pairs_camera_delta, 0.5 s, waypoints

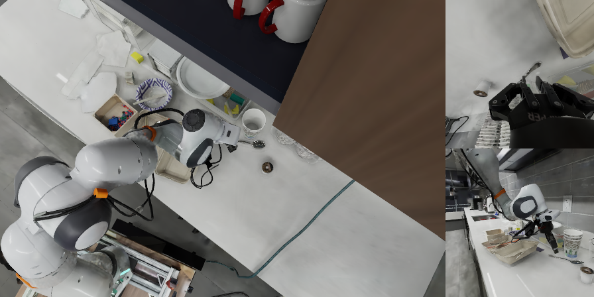R 38 -39 1132, 35 12 93, -41 -87 27, 34. Camera 1125, 0 -29 -96

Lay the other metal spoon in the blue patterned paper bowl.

position x=-1 y=-2 z=+5 rotation rx=+0.2 ry=-0.5 rz=-0.3
